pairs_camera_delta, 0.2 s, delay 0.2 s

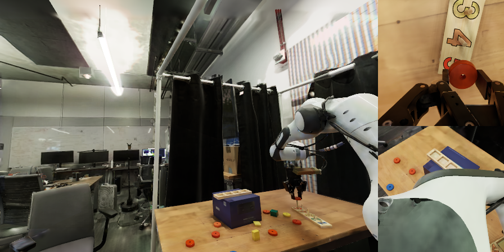R 626 415 890, 4 99 -14, -99 2 -11, 36. Camera 395, -4 -99 14

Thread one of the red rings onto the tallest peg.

position x=+1 y=+4 z=+4 rotation rx=+0.4 ry=+0.0 rz=-0.1 grip=-36
